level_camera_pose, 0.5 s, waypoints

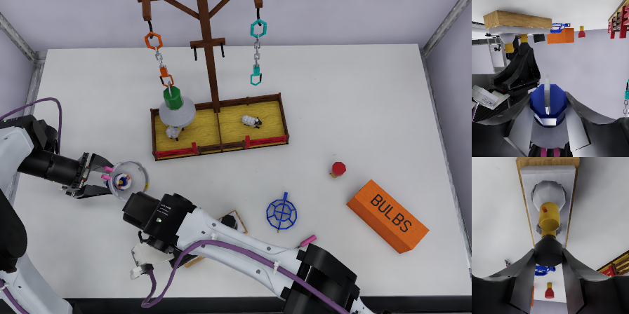R -79 809 140, 1 100 1, -48 -1 88, 32. L -270 772 246, 81 57 -13, 18 -4 98, 36. Camera 899, -2 93 37, 100 2 0
R480702285501600501452499588032 L432693312581557487518496598036

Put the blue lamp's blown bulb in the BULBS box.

R480703285499600500451499587000 L432693312581558487519496598000
